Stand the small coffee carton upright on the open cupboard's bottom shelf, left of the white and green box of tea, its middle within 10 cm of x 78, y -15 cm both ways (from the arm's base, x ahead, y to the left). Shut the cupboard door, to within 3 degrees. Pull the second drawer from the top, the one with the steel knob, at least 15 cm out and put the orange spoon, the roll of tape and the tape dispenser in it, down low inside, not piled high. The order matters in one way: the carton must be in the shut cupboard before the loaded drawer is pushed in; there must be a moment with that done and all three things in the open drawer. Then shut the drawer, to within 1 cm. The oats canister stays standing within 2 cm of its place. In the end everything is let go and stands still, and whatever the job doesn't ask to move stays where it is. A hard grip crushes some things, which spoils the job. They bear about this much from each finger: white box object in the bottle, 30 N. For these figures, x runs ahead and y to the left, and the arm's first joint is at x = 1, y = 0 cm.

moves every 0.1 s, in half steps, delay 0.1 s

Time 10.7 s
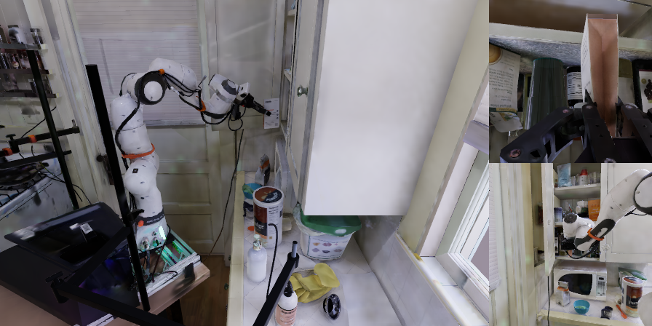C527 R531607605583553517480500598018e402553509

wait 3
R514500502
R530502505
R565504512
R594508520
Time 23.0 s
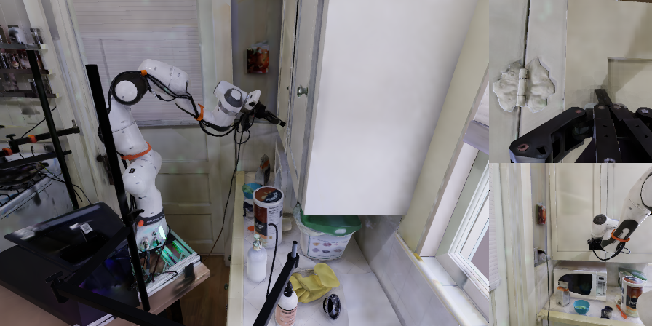C527 R544605556586550504493505600000e391552504

R497500497
R497500497
R497500497
R497500497
R497500497
R497500497
R497500497
R497500497
R497500497
R497500497
R496500499
R496502499
R496502499
R496504499
R496502499
R498502500
hold
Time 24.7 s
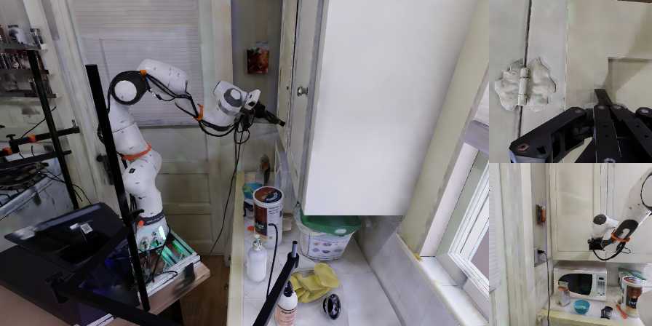C527 R544605556587550504493505600000e391552504

hold
hold
R462510495497502503540
R424520489494504507540
R393562465483510518540
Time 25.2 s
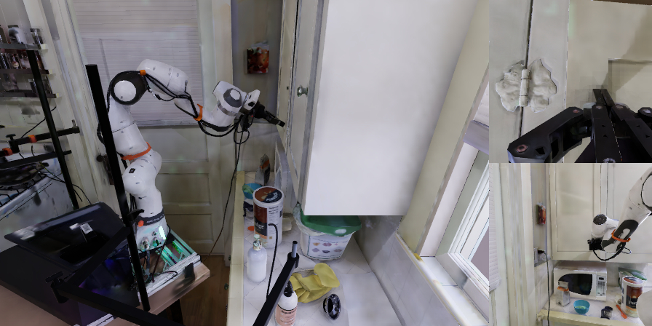C527 R543606556586550504492506600008e389552503

R375596439472518528540
R368624419466524537536
R370636409463526540527
R373640408463526542519
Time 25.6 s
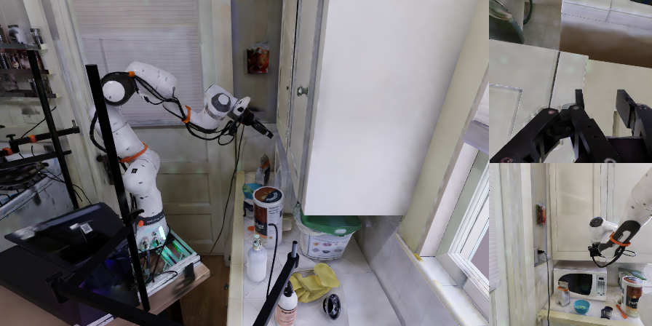C527 R527619549579560489499519598044e379553502

R376640411461526542510
R379640418461524540500
R381638424463524540500
R385642432463522538500
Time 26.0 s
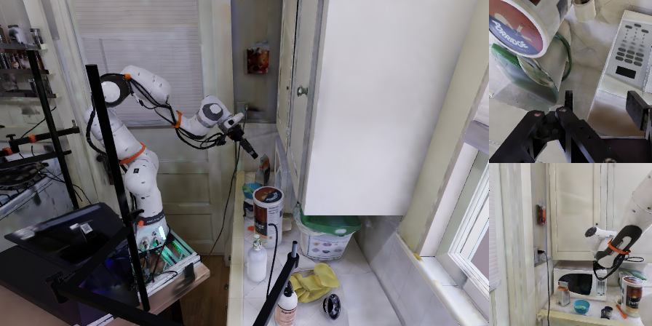C527 R510641534563570466507539592058e374554501

R390646439466520535500
R398656454469516531500
R406664464472516528500
R416672474474514522500
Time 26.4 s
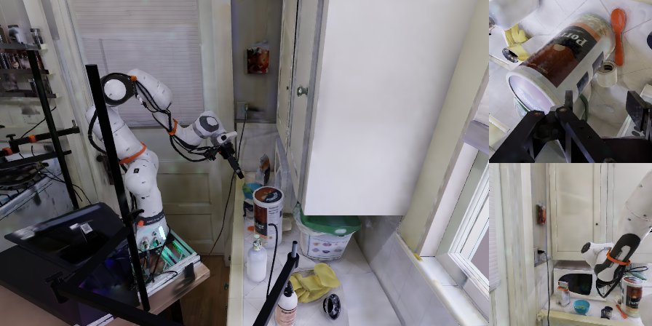C527 R493662524547571447507557582058e377554504

R426678481475510518500
R433686489476508514500
R433692495478508513500
R434698502480508514500
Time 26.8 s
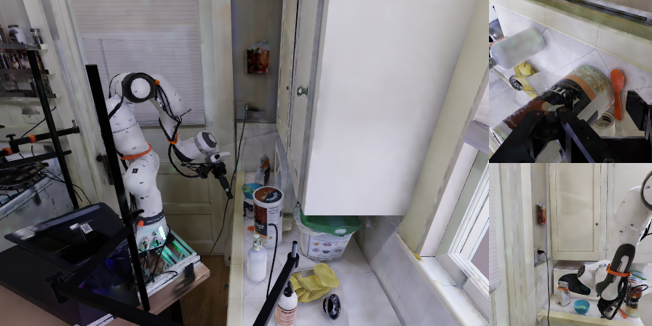C527 R480686518540565435504569572058e395553509

R434704508482508514500
R437708511482510516500e783642566
R437714513480510515500e757678586
R443712498477508511500
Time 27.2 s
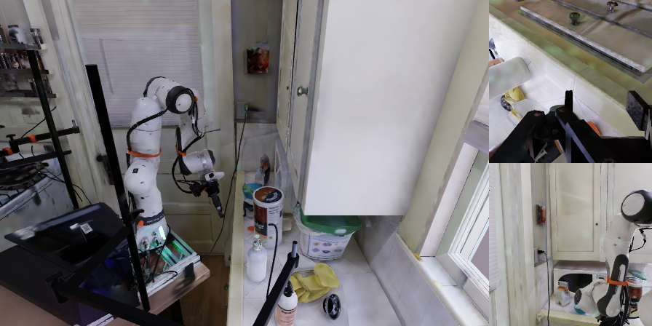C527 R469711515535561429501576565058e428563514

R451708481473506508500
R466700456472504503500
R480692439471502501500
R499682415470498496500
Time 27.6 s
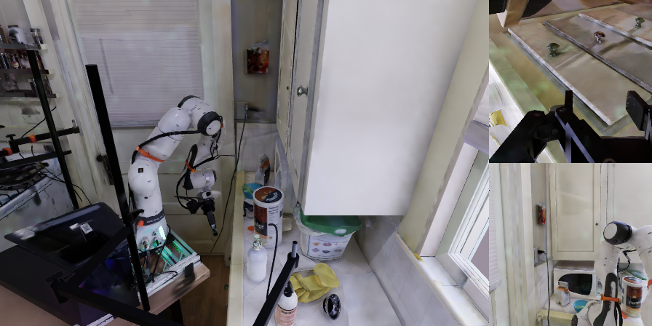C527 R460740510530554421497583555058e454590526

R513674398471496493500e559710567
R527666379471492491500e540704553
R538658367472490489500
R543654362472488487500
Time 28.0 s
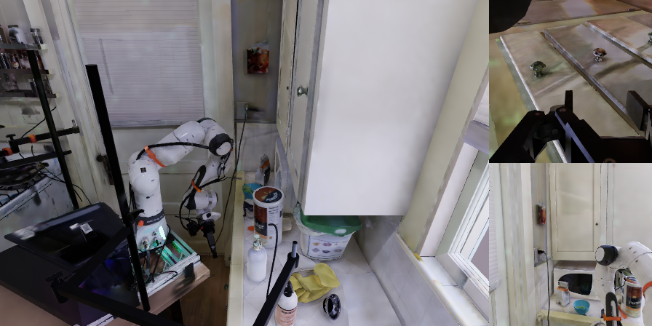C527 R461759496531545416496589546058e463613531

R546652359474486487500
R548644361476486488500
R549634364476486488500
R549608378482490489500
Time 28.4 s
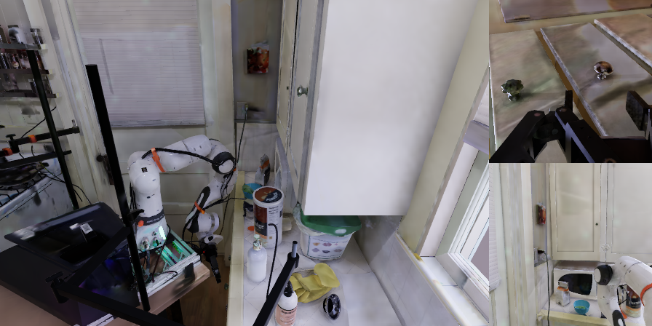C527 R467777475536534413497593536058e466636532

R550586391488492491500
R548564409494494492500e491586479
R543552418498496493500e494564476
R533542436
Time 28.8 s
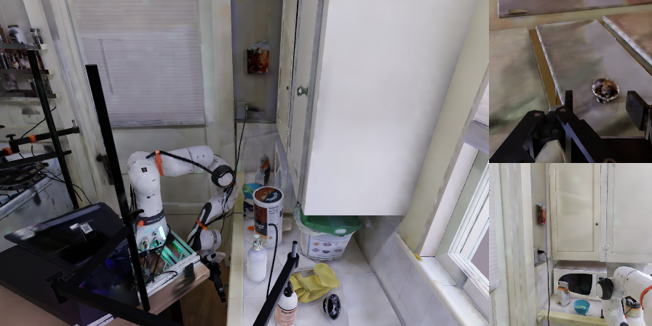C527 R474787460540527412499596529058e466651528

R525536451
R512530468
R505526481
R502522486
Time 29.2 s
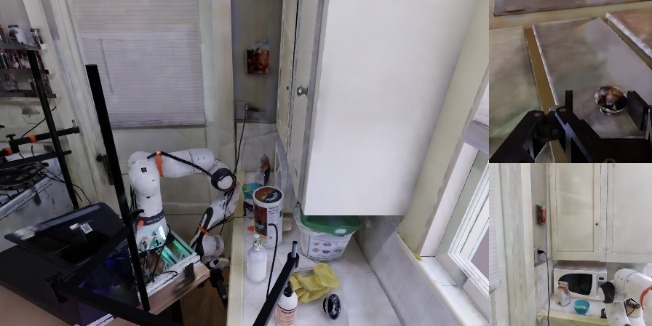C527 R477790454540526412500596529058e466654526

R501520488
R501520488
R501516490
R500512492
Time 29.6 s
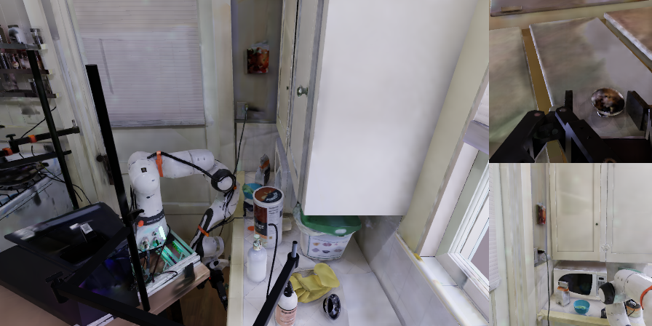C527 R477791453541527413500596529058e466655526

R501506496
hold
R503498503
R503496503
